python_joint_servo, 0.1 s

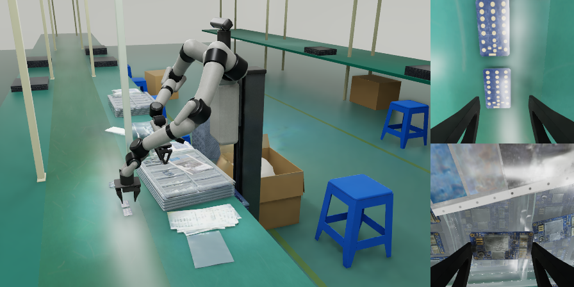R joints -25 55 -64 -118 -71 -35 -61, 303 -96 112, -2 5 -100, -9 99 5, 59. L joints -34 27 -58 -68 -18 23 -53, 508 151 55, 0 -13 -99, -100 0 0, 49. Torso joints 680. Base. Camera 647 1681 853, -30 -89 -34, -95 32 0
right.servo_j([-0.431, 0.961, -1.124, -2.059, -1.239, -0.615, -1.066])
right.gripper.move(0.059)
left.servo_j([-0.600, 0.472, -1.010, -1.180, -0.309, 0.403, -0.920])
left.gripper.move(0.049)
torso.move(0.680)
base.move(0.000, 0.000, 0.000)

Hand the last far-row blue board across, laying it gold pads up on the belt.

right.servo_j([-0.433, 0.992, -1.059, -2.039, -1.140, -0.645, -0.926])
right.gripper.move(0.054)
left.servo_j([-0.601, 0.646, -0.974, -1.339, -0.135, 0.279, -0.920])
left.gripper.move(0.050)
